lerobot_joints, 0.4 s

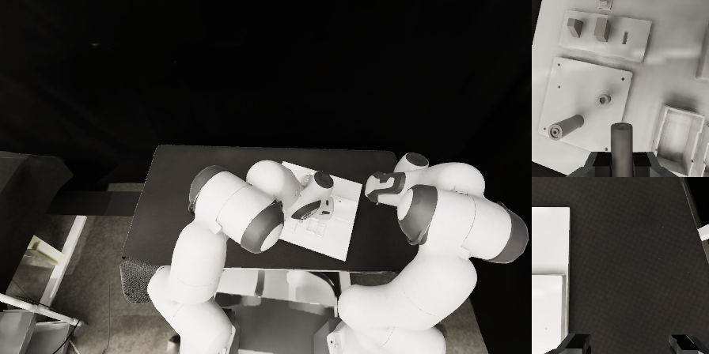R joints -27 13 9 -138 -6 150 47, 474 -394 124, -2 -1 -100, -25 -97 1, 53. L joints -37 22 0 -130 15 148 -3, 417 -59 84, 3 15 -99, -4 -99 -15, 14. Camera -145 49 1152, 57 4 -82, 7 -100 1
{"right_j1.pos": -27.0, "right_j2.pos": 13.1, "right_j3.pos": 9.4, "right_j4.pos": -137.7, "right_j5.pos": -6.0, "right_j6.pos": 149.5, "right_j7.pos": 47.4, "right_grip.pos": 68, "left_j1.pos": -37.3, "left_j2.pos": 22.0, "left_j3.pos": -0.4, "left_j4.pos": -130.1, "left_j5.pos": 15.2, "left_j6.pos": 147.6, "left_j7.pos": -3.4, "left_grip.pos": 18}

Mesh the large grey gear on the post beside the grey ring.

{"right_j1.pos": -32.2, "right_j2.pos": 7.3, "right_j3.pos": 7.7, "right_j4.pos": -142.2, "right_j5.pos": -1.9, "right_j6.pos": 149.1, "right_j7.pos": 38.2, "right_grip.pos": 68, "left_j1.pos": -41.9, "left_j2.pos": 26.0, "left_j3.pos": -2.5, "left_j4.pos": -123.6, "left_j5.pos": 17.9, "left_j6.pos": 142.7, "left_j7.pos": -3.3, "left_grip.pos": 0}
